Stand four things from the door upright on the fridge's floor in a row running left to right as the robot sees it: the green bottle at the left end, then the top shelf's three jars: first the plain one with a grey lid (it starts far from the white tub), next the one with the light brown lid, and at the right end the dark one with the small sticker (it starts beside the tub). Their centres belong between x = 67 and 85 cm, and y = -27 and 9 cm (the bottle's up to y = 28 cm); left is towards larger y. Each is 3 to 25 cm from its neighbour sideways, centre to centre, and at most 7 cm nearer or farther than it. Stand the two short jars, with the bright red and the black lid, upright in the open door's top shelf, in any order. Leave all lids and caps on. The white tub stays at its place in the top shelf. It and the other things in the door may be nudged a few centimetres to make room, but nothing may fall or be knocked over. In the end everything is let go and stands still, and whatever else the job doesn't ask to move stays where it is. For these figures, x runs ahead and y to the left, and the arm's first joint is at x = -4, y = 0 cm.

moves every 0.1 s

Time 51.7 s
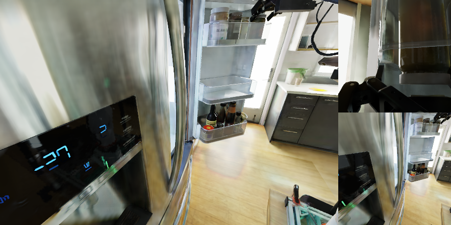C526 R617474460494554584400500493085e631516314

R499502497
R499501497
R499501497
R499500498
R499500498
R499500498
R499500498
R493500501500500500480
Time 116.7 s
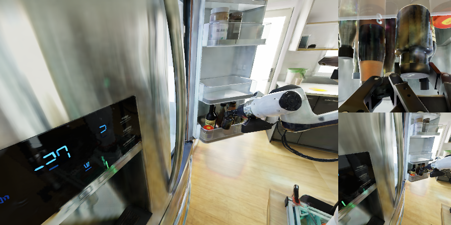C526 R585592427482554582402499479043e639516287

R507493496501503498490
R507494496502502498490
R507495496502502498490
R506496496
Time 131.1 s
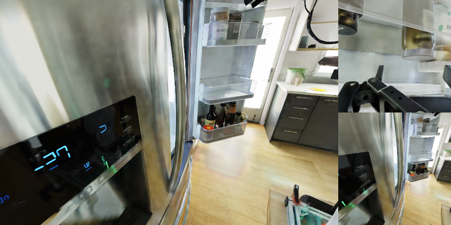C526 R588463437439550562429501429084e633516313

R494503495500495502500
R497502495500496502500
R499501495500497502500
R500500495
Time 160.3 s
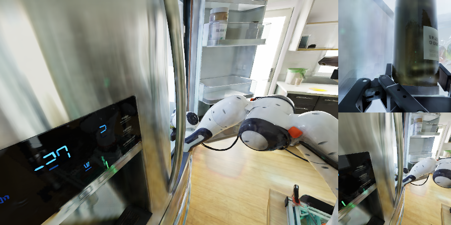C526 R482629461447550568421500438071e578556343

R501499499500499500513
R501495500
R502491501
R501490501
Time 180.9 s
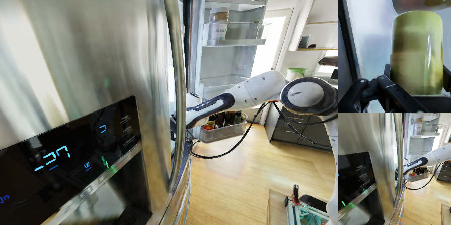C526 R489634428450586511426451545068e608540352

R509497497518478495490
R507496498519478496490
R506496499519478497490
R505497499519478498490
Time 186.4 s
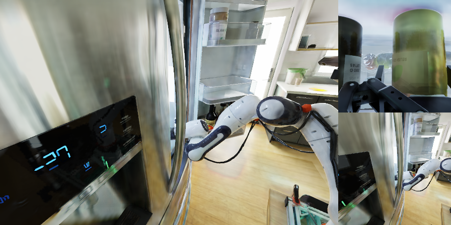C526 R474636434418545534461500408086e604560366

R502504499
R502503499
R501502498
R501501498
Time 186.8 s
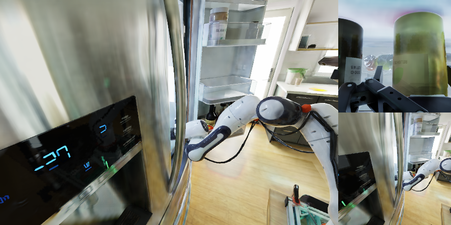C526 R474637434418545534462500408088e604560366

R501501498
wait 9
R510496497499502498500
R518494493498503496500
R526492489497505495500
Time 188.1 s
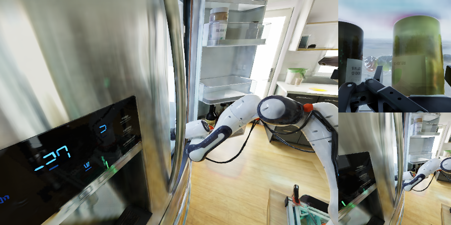C526 R476637433419547535461500408088e604557364

R530489486497506494500
R536485483496507493500
R541482480496508492500
R532486484496506494500
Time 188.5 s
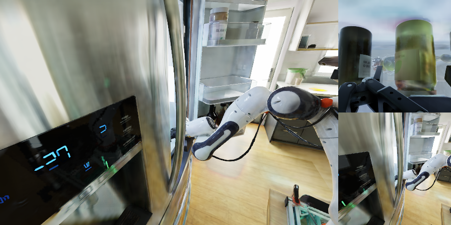C526 R485632430423552538455500411088e606546357

R534485484496506493500
R534485486496507494500
R535487488496507493500
R528490491497506494500
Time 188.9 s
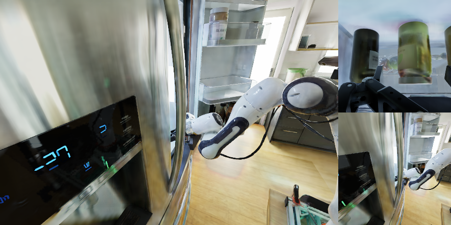C526 R494627426428555541450500413088e609537349

R525491491497505494500
R521492492497504495500
R519494493497504496500
R516494494497503496500
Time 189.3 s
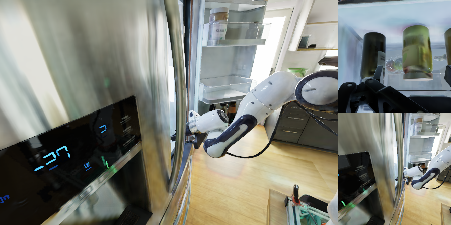C526 R501625425431558544446500416088e612531343

R512495494497503496500
R509495494498502497500
R507495494498502497500
R507495495498502497500
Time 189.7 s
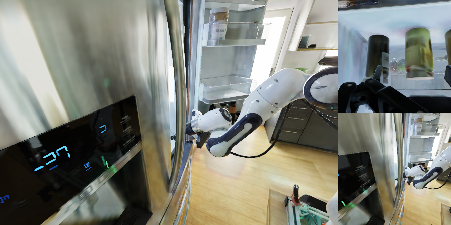C526 R505623424433560545444500417088e614529340

R506495495498502497500
R505495496498501497500
R502496497
R500498497
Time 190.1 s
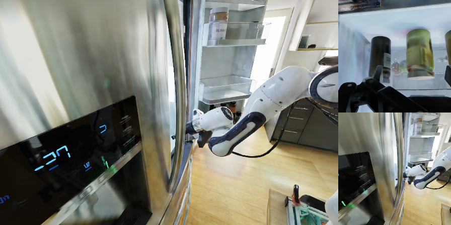C526 R507622423435561545443500418088e615527338

R498499498
R497499498
R496499498
R496499499
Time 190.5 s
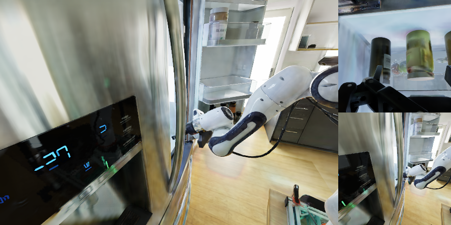C526 R507623422435562545443500418088e615527338

R496498500
R497497501
R498497502
R498498503
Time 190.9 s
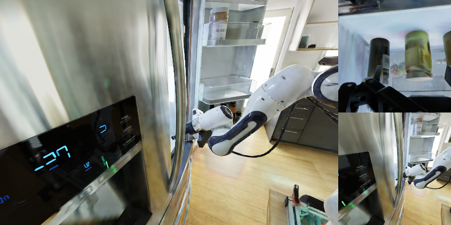C526 R507622422436562544443500418088e616527337

R498499503
R498500502
R498501501
R499501501
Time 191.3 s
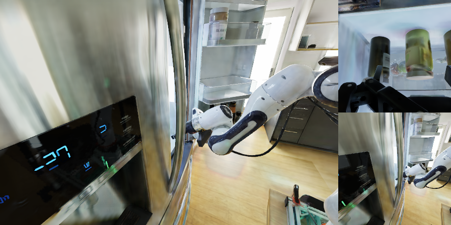C526 R506621422436562544443500418088e616527337

R499502500
R499502501
R499502501
R499502501
R499502501
R499502501
R499502501
R499502501
hold
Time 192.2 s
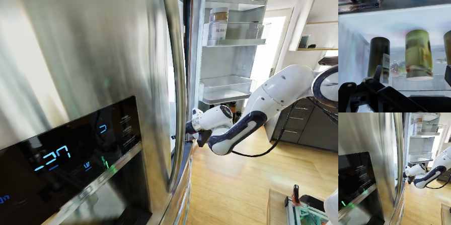C526 R506622422436563544443500418088e616527338

hold
hold
hold
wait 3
R493507495496503495500
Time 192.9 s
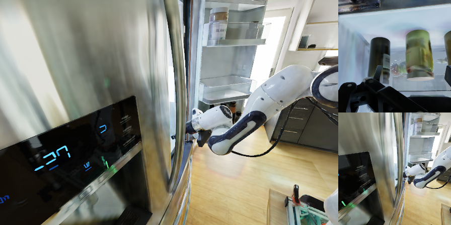C526 R506622423436563544443500418088e615527338

R487515491492506489500
R485513486488512485491
R484504482487516485491
R499483481489521488491
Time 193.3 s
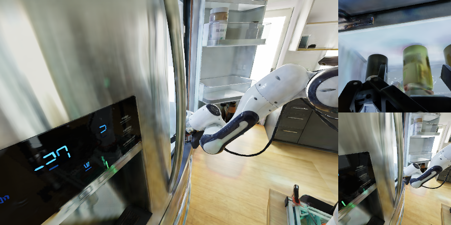C526 R502629420449575542436500423079e609527334

R518466482491525492500
R544455487496527497500
R564452490500527500500
R572461491502523501500
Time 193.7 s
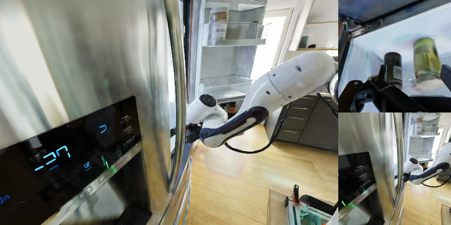C526 R508618419463578550420500441079e611521322

R573472489502519501500
R567479487502516502500
R549487487501511501500
R548490489502510501500
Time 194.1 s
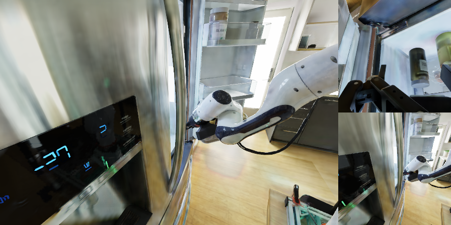C526 R524611420469576557412500453079e619517313

R550491492502510501500
R556490495503511501500
R547491494502509501500
R548491493503509501500
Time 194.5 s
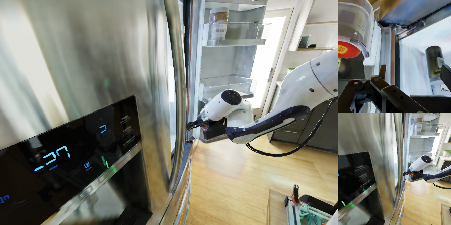C526 R536610421474574562408501461079e623516308

R549492493503509502500
R554493495504510502500
R544494494503507502500
R544495495503507502500
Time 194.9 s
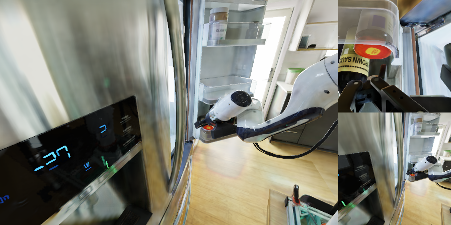C526 R548608424479572566405501469079e627515304

R543496496503506502500
R544497498503507502500
R539497497503506502500
R529502500502505502500
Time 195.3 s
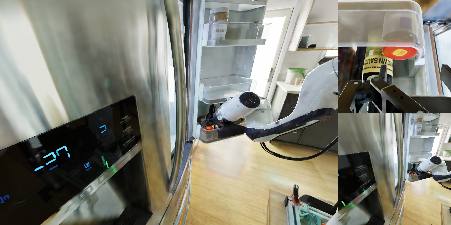C526 R560609427483570569403502475079e628515302

R519505502502503502500
R512507503
R507508504
R503509505
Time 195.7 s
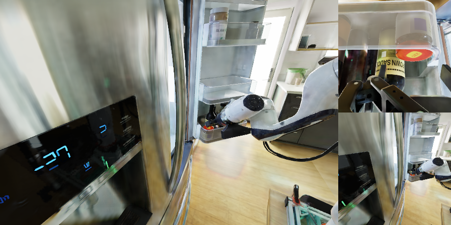C526 R565610428485569571403502477079e628515302

R500508507499501502500
R498507508
R498507508
R498507508
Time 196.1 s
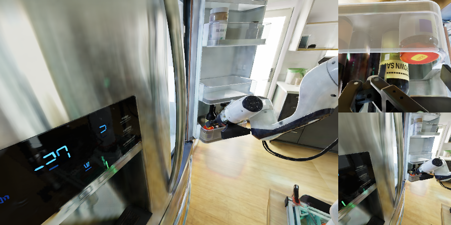C526 R566612431485569571402502478079e627515305

R498506506
R497504504
R496502501
R496500500
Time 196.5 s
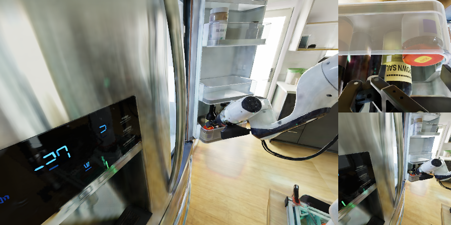C526 R566613432485569571402502478079e627515307

R496499499
R497500499
hold
hold
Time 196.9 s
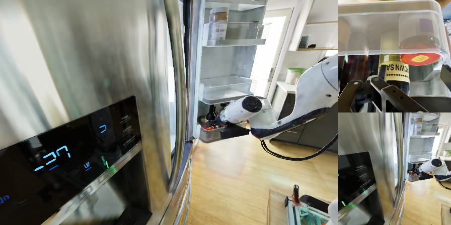C526 R565613432484569571403500478079e626515307

hold
hold
R501504512500502502500
R501507524500504503500
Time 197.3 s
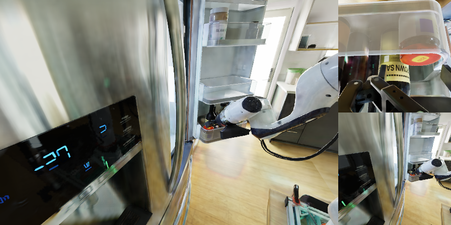C526 R566614433484569571402499479079e626516308

R501511526500504503500
R499516525499503503500
R498518516
R497518508
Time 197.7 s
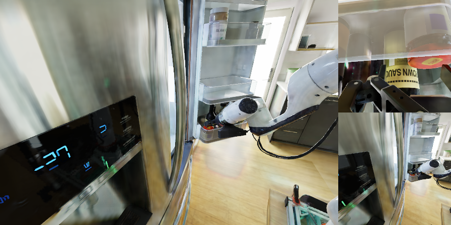C526 R566618439485569571402497482079e625517315

R498518500
R500519494
R505519494
R509519495
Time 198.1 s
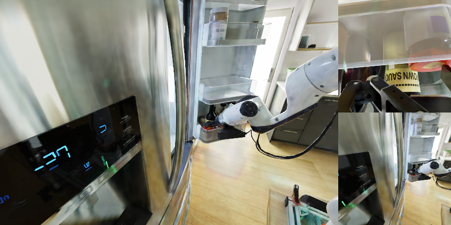C526 R566619439483567573402495482079e625517317

R512518497498500498500
R516518498497500498500
R519518499497500497500
R521518500497500497500
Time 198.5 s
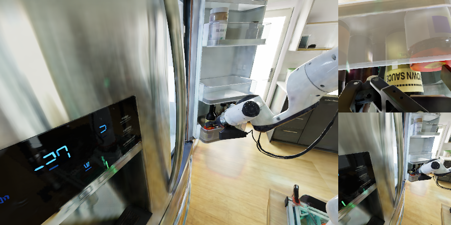C526 R568619440482566573402494481079e625517317

R523518501497500497500
R524518501497500497500
R520518500497501497500
R516518499498501498500
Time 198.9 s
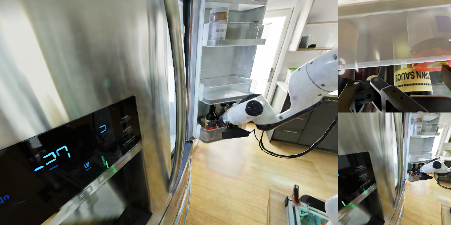C526 R572619440482567573402495481079e626517318

R508509499498501497500
R503500500498501498500
R499492500497501497500
R495484498498500497500
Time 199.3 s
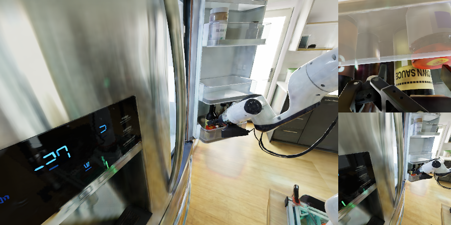C526 R571618442483568572402495481079e626517318

R494485488499499496500
R494488478500499496500
R495491471500499496500
R500492474501500497500
